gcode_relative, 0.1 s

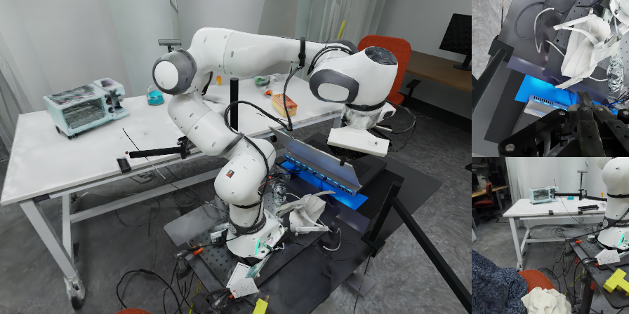R -155 -249 393, 13 -17 -98, 88 48 3, 0. Camera -478 425 890, 64 -51 -58, -62 -78 0

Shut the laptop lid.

G91 G1 X10.8 Y-2.9 Z-4.5 A1.3 B0.8 C-0.6 S0.0
